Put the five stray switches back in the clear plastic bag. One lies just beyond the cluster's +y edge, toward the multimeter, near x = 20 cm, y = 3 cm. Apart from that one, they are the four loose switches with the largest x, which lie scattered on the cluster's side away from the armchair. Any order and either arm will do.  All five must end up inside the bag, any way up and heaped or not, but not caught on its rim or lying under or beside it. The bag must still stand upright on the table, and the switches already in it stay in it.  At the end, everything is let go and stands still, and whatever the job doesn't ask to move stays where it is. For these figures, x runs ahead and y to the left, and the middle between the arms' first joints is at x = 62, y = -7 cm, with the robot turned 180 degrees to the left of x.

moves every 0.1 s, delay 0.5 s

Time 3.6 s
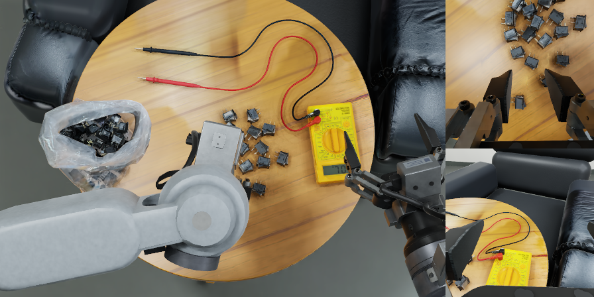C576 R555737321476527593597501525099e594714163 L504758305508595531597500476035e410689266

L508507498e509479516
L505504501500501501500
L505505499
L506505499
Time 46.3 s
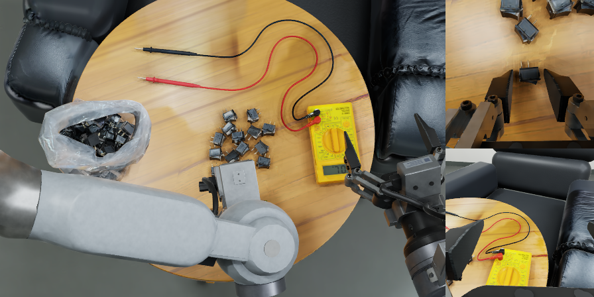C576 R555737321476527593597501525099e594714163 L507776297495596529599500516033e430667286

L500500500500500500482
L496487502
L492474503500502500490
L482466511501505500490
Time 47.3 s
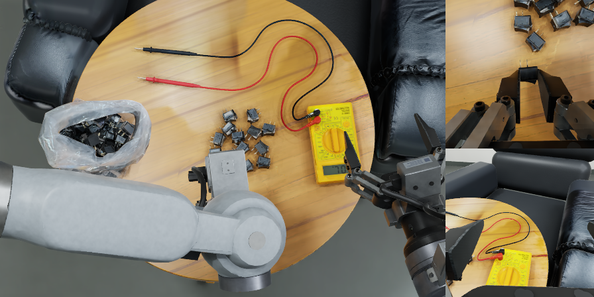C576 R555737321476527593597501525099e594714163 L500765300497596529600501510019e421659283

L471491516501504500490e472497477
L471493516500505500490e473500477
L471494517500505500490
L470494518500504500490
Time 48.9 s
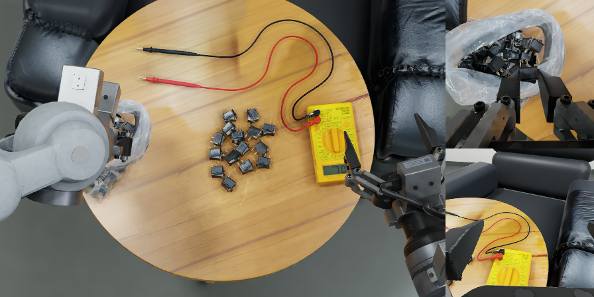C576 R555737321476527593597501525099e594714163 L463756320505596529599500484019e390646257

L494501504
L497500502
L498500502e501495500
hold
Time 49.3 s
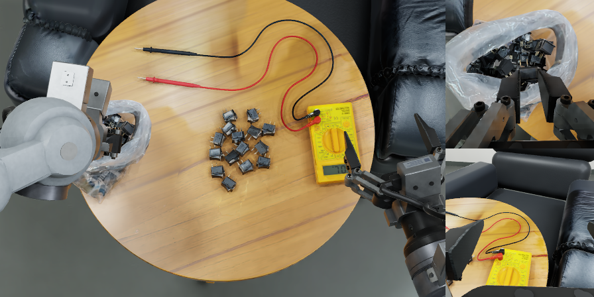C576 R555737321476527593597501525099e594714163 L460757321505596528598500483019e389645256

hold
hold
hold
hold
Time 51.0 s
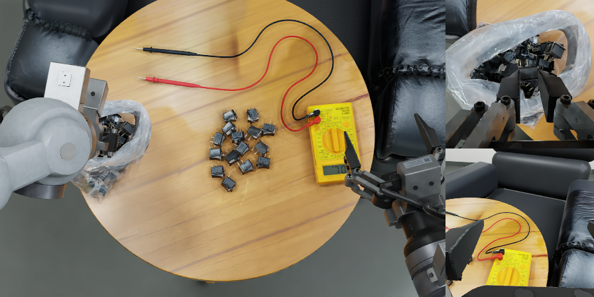C576 R555737321476527593597501525099e594714163 L459761323505596529598500482019e391644257

hold
hold
hold
L500501499500501500516
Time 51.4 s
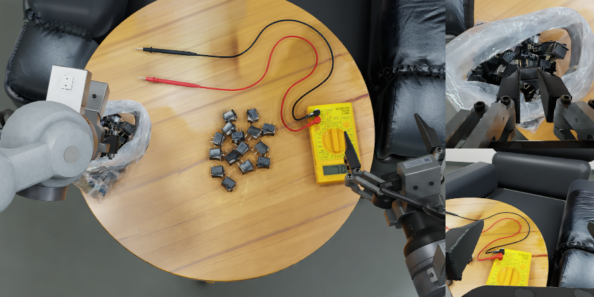C576 R555737321476527593597501525099e594714163 L458763323505596529598500482019e392643259

L500501500500501500516
L500501499499500500513
hold
hold
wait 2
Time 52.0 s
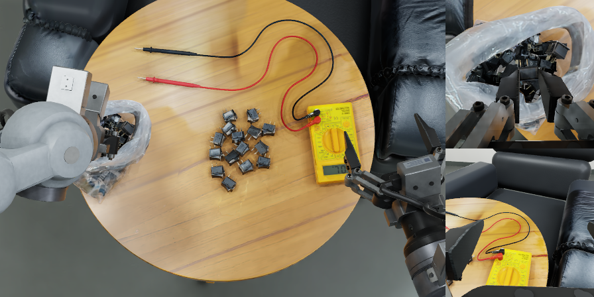C576 R555737321476527593597501525099e594714163 L458764323505595529598500481025e392643259

L505488498
L509476496
L521475494
L529483489
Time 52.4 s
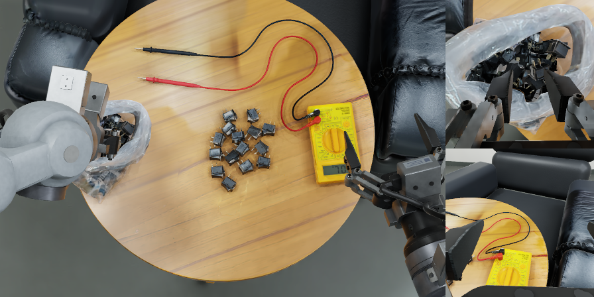C576 R555737321476527593597501525099e594714163 L458764323505596529598500481033e392643259

L523491490
L524496491501502499500
L528501489
L536503484
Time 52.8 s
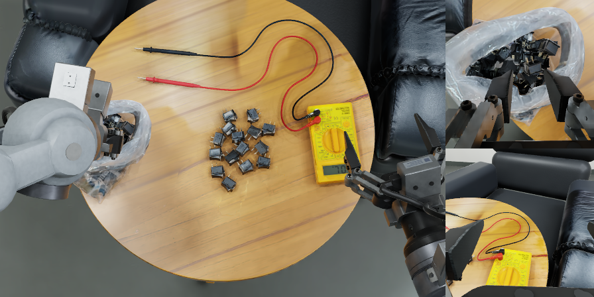C576 R555737321476527593597501525099e594714163 L462757321505596528598501482033e393641260

L535505485
L534507485
L534509485500502500500
L533511485e520520518
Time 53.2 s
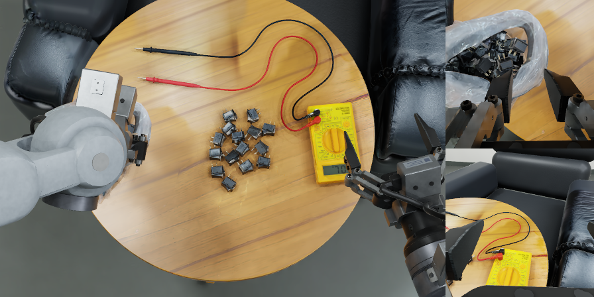C576 R555737321476527593597501525099e594714163 L471756318505596529598500481033e396640263

L531512486e520522516
L528512488
L520507493
L515507496
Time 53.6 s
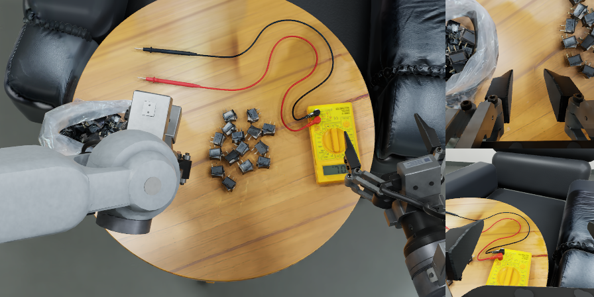C576 R555737321476527593597501525099e594714163 L485758312506595529598500480033e404643271

L512508497
L512508496
L509506498500500500500
L508504499
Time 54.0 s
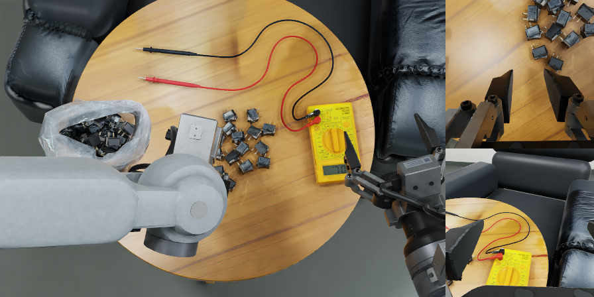C576 R555737321476527593597501525099e594714163 L497763307506596529598500478033e412650278

L506503500
L506503499e503509501
L506504499e502509501
L506504498
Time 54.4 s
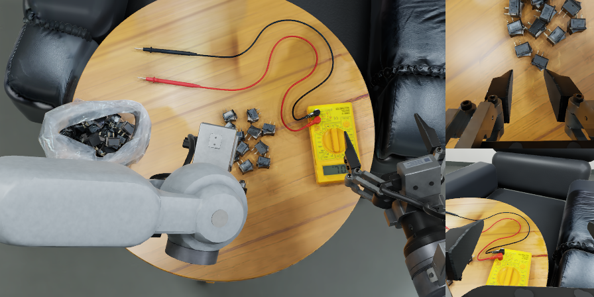C576 R555737321476527593597501525099e594714163 L502766305506596529598500478033e417653281

L504502500
hold
hold
hold
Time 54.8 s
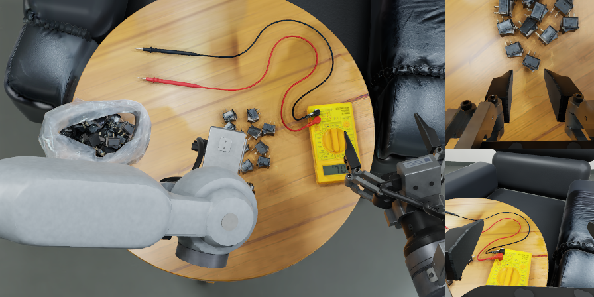C576 R555737321476527593597501525099e594714163 L505768304506596529598500478033e419656282

hold
hold
hold
hold
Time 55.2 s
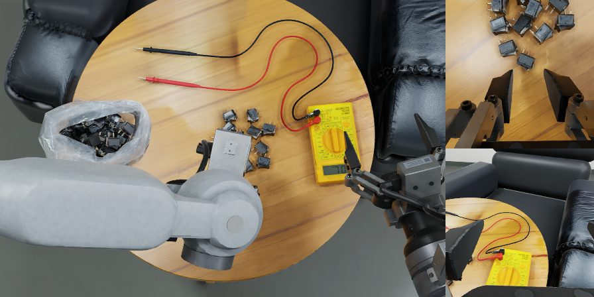C576 R555737321476527593597501525099e594714163 L506768304506596529598500478033e421657283

L501506502
L501511503
L500510502
L500509502
L501508502
L500509501
L499508501
L500508501e498510498
L500508501e498511498
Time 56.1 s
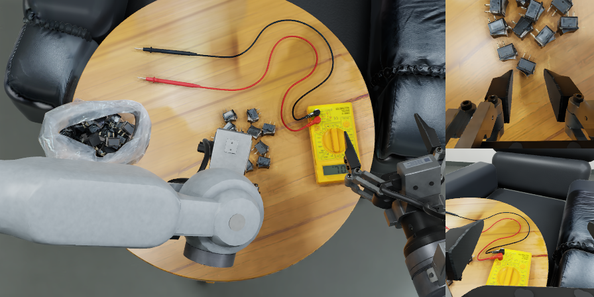C576 R555737321476527593597501525099e594714163 L506771306506595529598500479033e421659283

L499505501
L499502501
hold
hold
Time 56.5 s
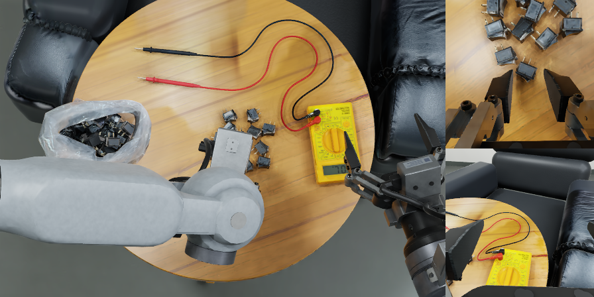C576 R555737321476527593597501525099e594714163 L506774306506595529598500478033e422661283

hold
hold
L499500500500501500467
L499500500500501500467
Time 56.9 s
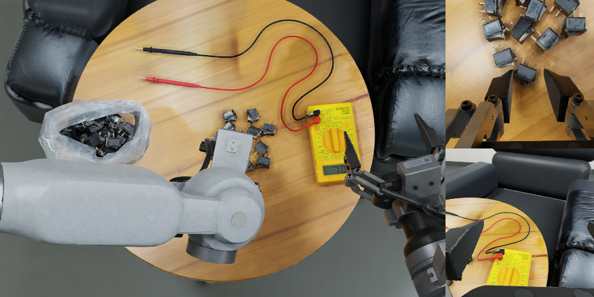C576 R555737321476527593597501525099e594714163 L506776307506596529598500479033e422663283

L499500500499500500478
L500500500499500500480
L500500500500500500480
L500500500500500500480
L496485500500498500490
L493471501500496500490
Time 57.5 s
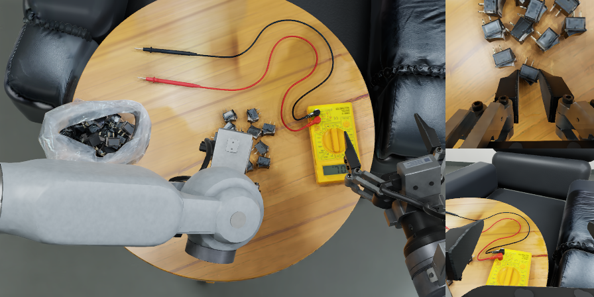C576 R555737321476527593597501525099e594714163 L506776307506596529598500478022e422663283

L485462508501492500490
L477464511501489500490
L471473514501489500490e473491484
L471481514500491499490e474496483
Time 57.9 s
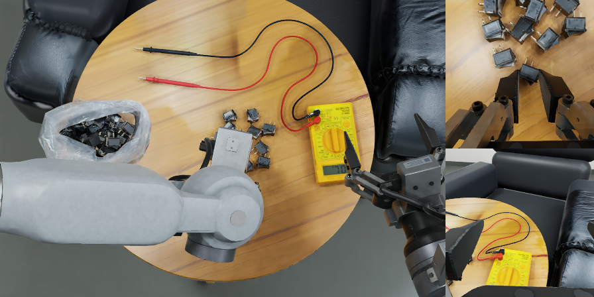C576 R555737321476527593597501525099e594714163 L506775306506596528598500479022e421662282

L471487512499491499490
L471489515500491500490
L470491517501491500490
L468493517501490500490
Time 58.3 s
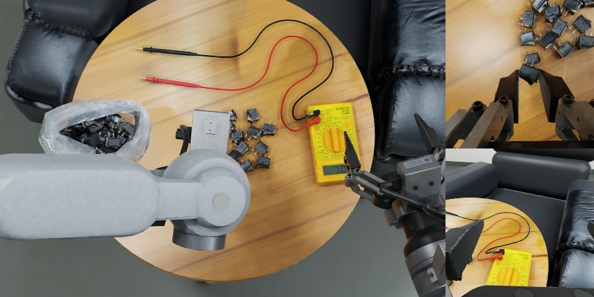C576 R555737321476527593597501525099e594714163 L498762310502596529600501491022e414656279

L468495516500490500490
L469497516500491500490e485505486
L472499516500492500490e487507487
L480500510500494500490
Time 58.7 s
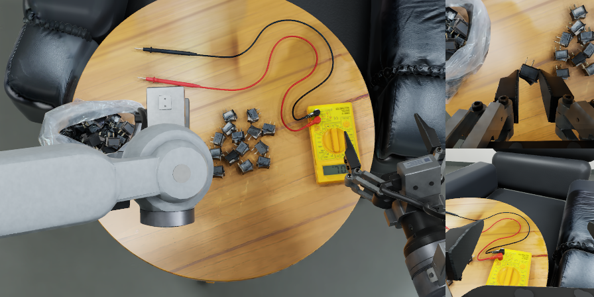C576 R555737321476527593597501525099e594714163 L486757315499596529600500504022e405654273

L485501508500495500490
L486503507500495500490
L487503507500496500490
L490503505500497500490
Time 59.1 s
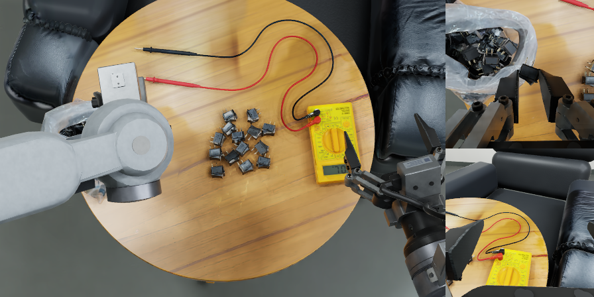C576 R555737321476527593597501525099e594714163 L471756322495596529598500518022e398653267

L492502504500497500490
L493502503
L493502503500498500490
L493503503499498500490
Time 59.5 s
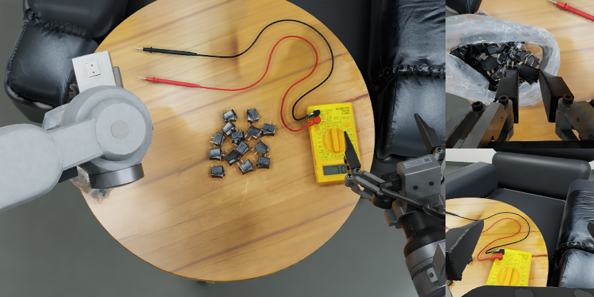C576 R555737321476527593597501525099e594714163 L465756325493595529597500525022e396654265

L494503503499497500490
L496502502e498506498
L498501501e498506498
hold
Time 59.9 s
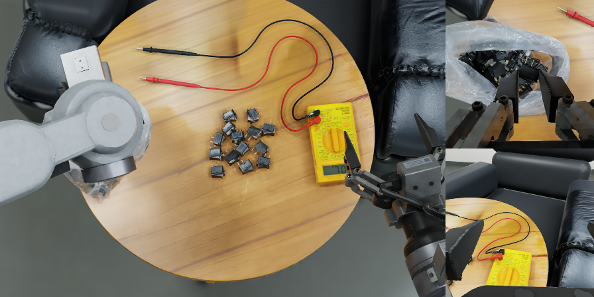C576 R555737321476527593597501525099e594714163 L462757326492595529596500527022e395655264

hold
hold
hold
L499504500
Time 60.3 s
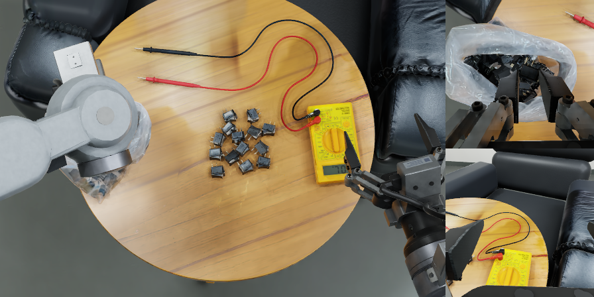C576 R555737321476527593597501525099e594714163 L461758327491596528595500530022e395655263

L498507500
L499508499
L499508499
L500508499
L500509500
L501507500
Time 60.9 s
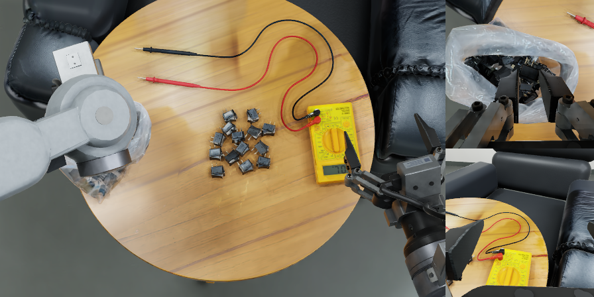C576 R555737321476527593597501525099e594714163 L461758327491596528595500530022e395656263

L501504500
L502501500
hold
hold
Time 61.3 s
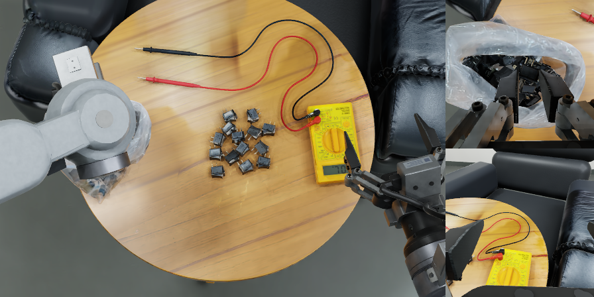C576 R555737321476527593597501525099e594714163 L460761327491596528595500530022e395658263

hold
hold
L500500500500500500514
L500500500500500500513
L500500500500500500511
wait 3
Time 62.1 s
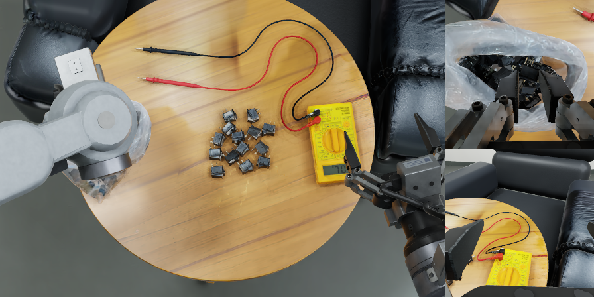C576 R555737321476527593597501525099e594714163 L460762327491596528595500530022e395658263

hold
L500488499
L501476498
L502468495
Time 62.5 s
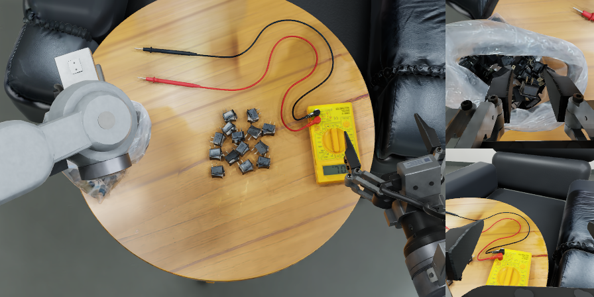C576 R555737321476527593597501525099e594714163 L460763327491596528595500530033e395658263

L504468490
L505471485
L506472483
L504484489
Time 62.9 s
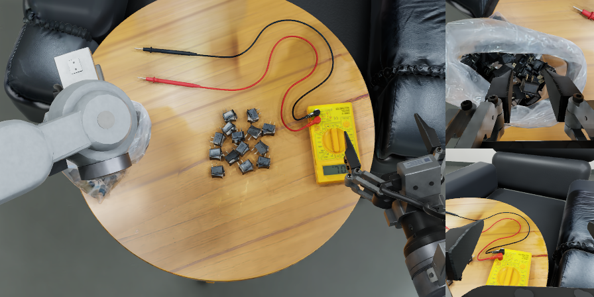C576 R555737321476527593597501525099e594714163 L460760326491596527595500530033e395657263

L502494496
hold
hold
hold
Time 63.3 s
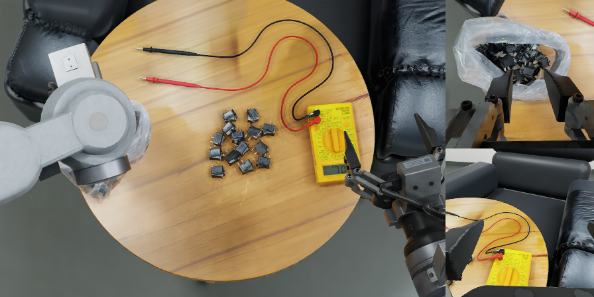C576 R555737321476527593597501525099e594714163 L462748322491596527595501530033e393652261

hold
hold
hold
hold
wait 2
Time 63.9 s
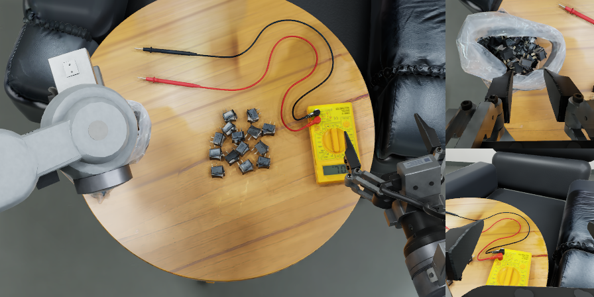C576 R555737321476527593597501525099e594714163 L463746320491596528595500530033e392651260

hold
hold
hold
hold
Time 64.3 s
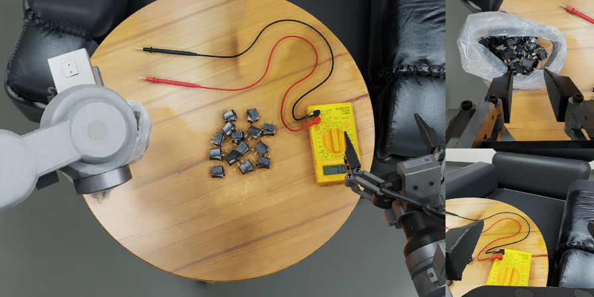C576 R555737321476527593597501525099e594714163 L462746320491596528595500530033e392651260

hold
hold
hold
hold
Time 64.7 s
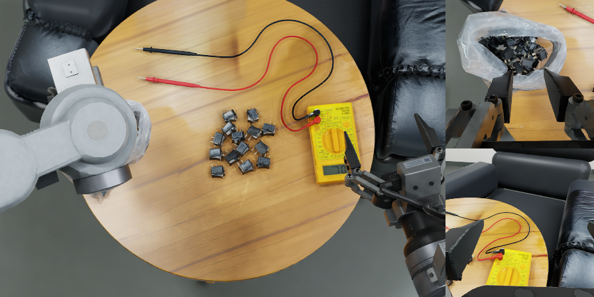C576 R555737321476527593597501525099e594714163 L462746320491596528595500530033e392651260

done
